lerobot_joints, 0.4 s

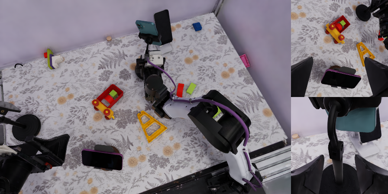R joints 27 130 68 64 41 0, 548 -144 119, 97 -23 3, -23 -97 -4, 55. L joints -6 54 57 -31 18 -18, 289 218 277, 82 -38 -43, -20 -89 40, 88. Camera 149 -6 782, 33 -10 -94, -30 -95 0
{"right_j1.pos": 27.2, "right_j2.pos": 129.7, "right_j3.pos": 68.1, "right_j4.pos": 64.0, "right_j5.pos": 41.2, "right_j6.pos": 0.1, "right_grip.pos": 62, "left_j1.pos": -5.7, "left_j2.pos": 53.8, "left_j3.pos": 57.0, "left_j4.pos": -30.6, "left_j5.pos": 17.6, "left_j6.pos": -17.9, "left_grip.pos": 99}

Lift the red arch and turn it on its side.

{"right_j1.pos": 31.6, "right_j2.pos": 120.3, "right_j3.pos": 57.0, "right_j4.pos": 57.9, "right_j5.pos": 47.5, "right_j6.pos": 4.0, "right_grip.pos": 63, "left_j1.pos": -5.7, "left_j2.pos": 53.8, "left_j3.pos": 57.0, "left_j4.pos": -30.6, "left_j5.pos": 17.6, "left_j6.pos": -17.9, "left_grip.pos": 99}
